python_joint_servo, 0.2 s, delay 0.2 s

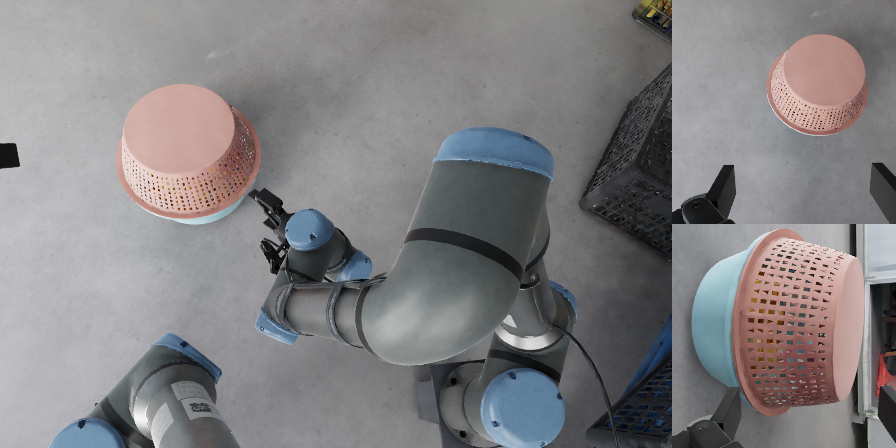R joints -29 -122 -122 -146 -74 103, 460 80 320, 65 60 -47, 40 25 88, 88. L joints -46 -54 -110 -84 71 40, 377 380 777, 48 0 -88, -1 -100 -1, 88. Camera 71 -5 1323, 31 -8 -95, -11 -99 5
right.servo_j([-0.503, -2.127, -2.127, -2.540, -1.286, 1.804])
right.gripper.move(0.088)
left.servo_j([-0.804, -0.944, -1.915, -1.472, 1.231, 0.703])
left.gripper.move(0.088)

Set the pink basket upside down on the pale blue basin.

finish()
